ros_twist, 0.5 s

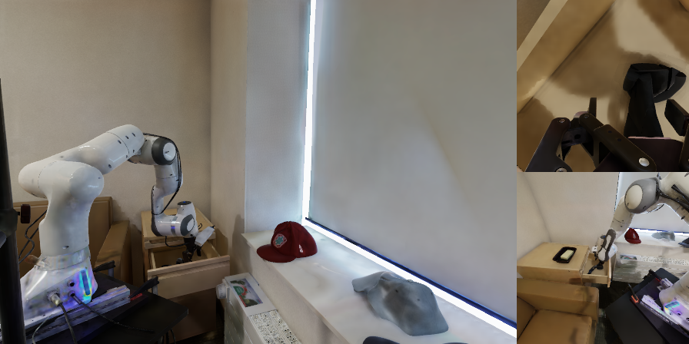R 633 78 -121, 24 2 -97, -96 -12 -24, 81. Camera -369 -801 521, 88 45 -12, 46 -89 2

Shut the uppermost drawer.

twist: {linear: {x: -0.005, y: -0.009, z: 0.119}, angular: {x: 0.00, y: 0.00, z: -0.01}}
gripper: {position: 0.081}
